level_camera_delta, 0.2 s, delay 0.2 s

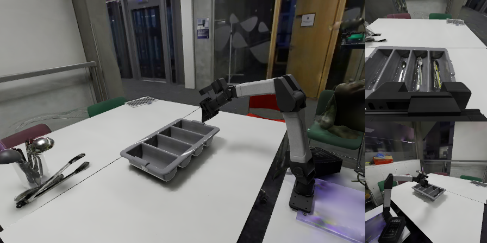R 99 440 990, -65 60 46, 57 -1 82, 28. Camera 646, -2 41 91, 100 5 0

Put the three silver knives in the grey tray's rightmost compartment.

R511494448496502497501
